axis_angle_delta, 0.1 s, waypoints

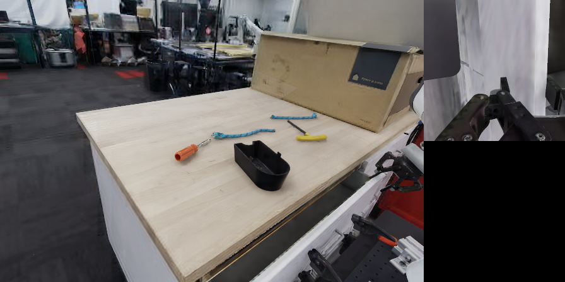R 243 -300 -63, 47 10 -88, 88 -1 47, 47. Camera 103 563 385, 68 -56 -47, -59 -80 8

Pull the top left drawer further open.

position: -0.4 0.5 0.6; rotation: 0.40 0.91 0.11 0.7; gripper: 4.6
